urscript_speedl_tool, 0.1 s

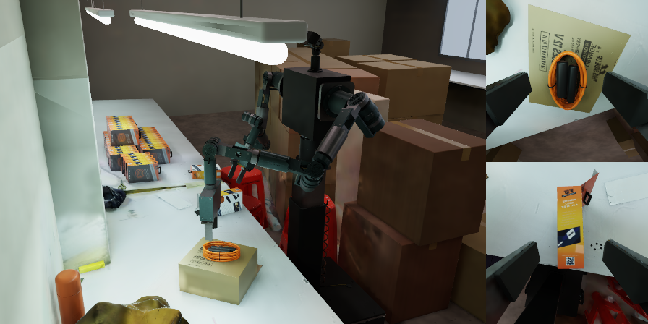R -39 755 1856, -40 89 -23, -51 0 86, 70. L -107 713 1284, 0 100 -1, 13 1 99, 80. Camera 921, 0 34 94, 100 0 0

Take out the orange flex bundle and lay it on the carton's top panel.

halt
